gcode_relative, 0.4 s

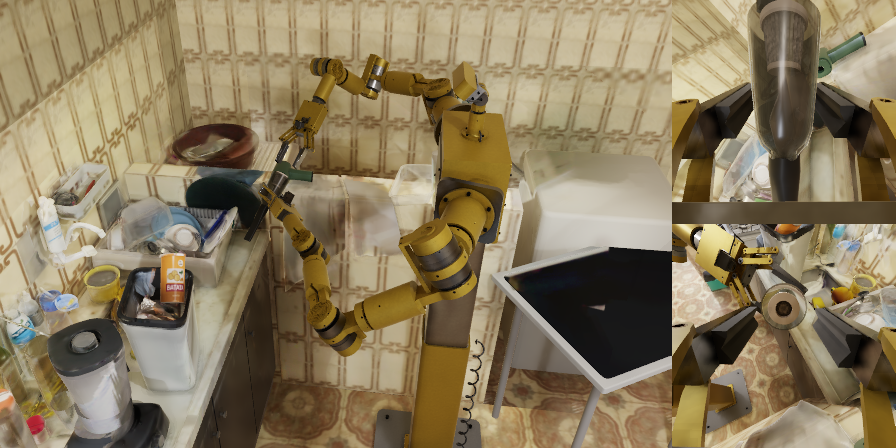R 516 -183 407, 33 71 -62, 90 -43 0, 58. L 557 -115 337, 45 -88 -14, -70 -25 -67, 57. Camera 116 1552 1377, 11 -82 -56, -99 -14 0

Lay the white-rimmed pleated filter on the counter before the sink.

T1 G91 G1 X8.4 Y19.4 Z-15.3 A0.0 B0.0 C0.0 S59.2
T2 G91 G1 X0.0 Y0.0 Z0.0 A0.0 B0.0 C0.0 S15.8
